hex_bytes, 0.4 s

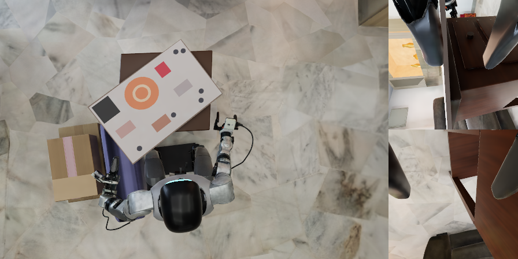R 237 1351 165, 9 44 89, -99 -5 13, 78. L -272 1272 -47, 18 8 98, -8 99 -7, 43. Camera 2010, 6 100 7, 100 -6 0

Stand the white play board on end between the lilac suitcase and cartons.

8008008008008008000008557A38198B179A73C772
